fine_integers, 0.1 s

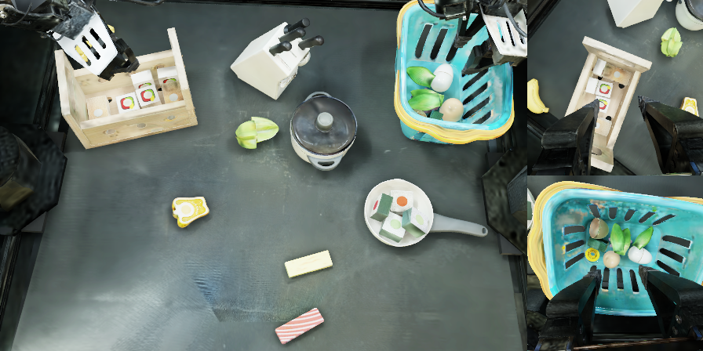R 188 -294 169, -3 19 -98, 100 7 -2, 43. L 140 235 202, 32 -38 -87, -75 -66 1, 45. Camera -298 15 826, 37 0 -93, 4 -100 2
18780,-29355,16910,-20317,-21800,-1828,4342,13978,23470,20175,25900,-11679,6780,4482

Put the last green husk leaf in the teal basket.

18985,-29400,17022,-20452,-21688,-1898,4464,13977,23470,20172,25894,-11675,6776,4596
